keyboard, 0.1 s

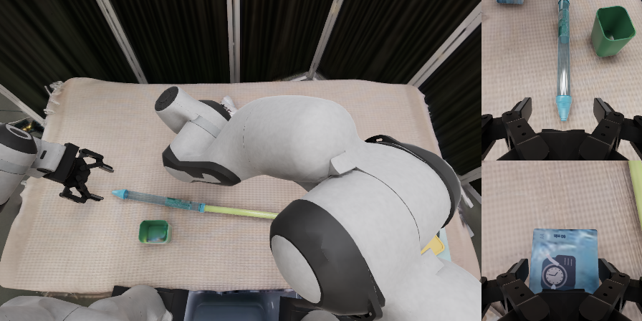R -37 793 316, 38 92 -9, -18 -2 -98, 85. L -394 746 230, 54 84 -10, -17 -1 -98, 76. Camera 848, 0 93 38, 100 0 0

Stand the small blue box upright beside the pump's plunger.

R> w1 x1 L> x1
